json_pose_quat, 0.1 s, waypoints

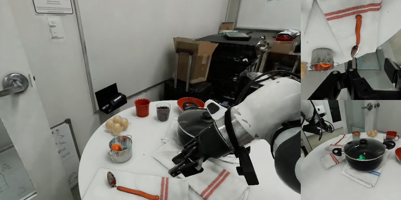R 604 194 162, 58 31 -75, -31 94 14, 45. Camera 459 503 542, 52 -72 -46, -81 -59 0
{"arm": {"position": [0.604, 0.194, 0.162], "rotation": [0.329, -0.123, 0.928, 0.121], "gripper": 0.045}}

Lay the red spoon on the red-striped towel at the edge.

{"done": true}
